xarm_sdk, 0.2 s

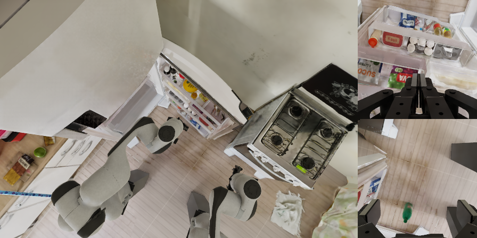R 337 -293 315, 3 1 -100, -100 0 -3, 85. L 526 74 311, 35 -5 -93, 14 99 0, 1. Camera 339 8 1475, 17 7 -98, 36 -93 0
right.set_servo_cartesian([337.0, -293.5, 315.0, -178.4, 0.7, -89.9])
right.set_gripper_position(850)
left.set_servo_cartesian([525.9, 73.9, 310.6, -179.8, 20.8, 172.3])
left.set_gripper_position(13)

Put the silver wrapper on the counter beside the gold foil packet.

left.set_servo_cartesian([566.7, 21.3, 322.6, -179.7, 22.6, 167.3])
left.set_gripper_position(0)
